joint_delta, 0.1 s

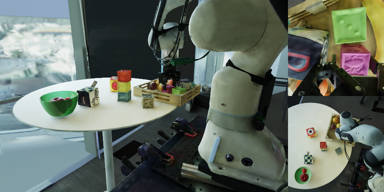R joints -38 26 -6 -122 3 146 -24, 409 -400 47, -2 0 -100, 35 94 -1, 65. Camera -82 476 325, 58 -75 -31, -79 -61 0

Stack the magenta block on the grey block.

R497506504501509510498499
